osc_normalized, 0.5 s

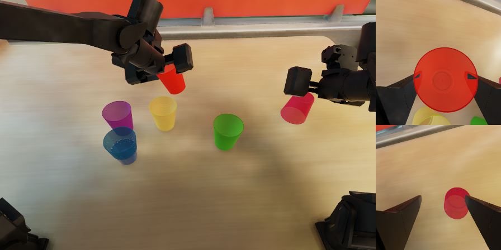R 328 -331 126, 74 5 -67, -9 -98 -18, 71. L 425 27 116, 53 -38 -76, -15 -92 36, 67. Camera -55 -1 465, 63 -3 -77, -5 -100 0

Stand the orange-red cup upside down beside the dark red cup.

[-0.052, 0.238, 0.170, 0.533, 0.026, -0.153, -0.66, -0.124, -0.214, 0.165, -0.429, 0.174, 0.101, -0.41]
